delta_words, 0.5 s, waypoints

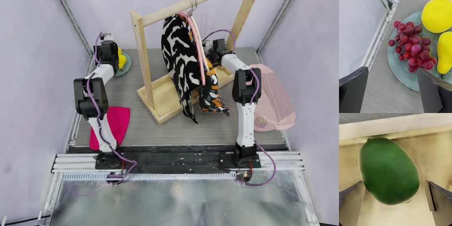R 221 858 775, -29 74 61, 89 -3 45, 84. L -376 744 739, -48 37 79, 87 33 37, 68. Camera 902, -1 89 46, 100 1 0

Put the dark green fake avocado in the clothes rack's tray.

R right 38 up 117 near 77 tipaway 3 cw 3 close 2 L right 0 open 1
